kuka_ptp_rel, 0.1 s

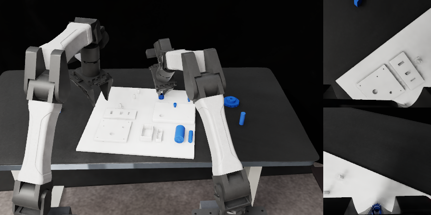R joints 15 137 112 -26 0 0, 564 -96 31, 62 17 -77, 26 -96 0, 17. L joints -16 127 125 -85 -6 -58, 396 115 125, 8 9 -99, 67 -74 -1, 50. Camera -542 -43 776, 81 -4 -59, -5 -100 0

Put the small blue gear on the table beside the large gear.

R: PTP_REL {A1 -0.17, A2 -0.87, A3 -0.12, A4 -0.07, A5 -0.10, A6 -0.13}
R: GRIP(0.0)
L: GRIP(49.5)
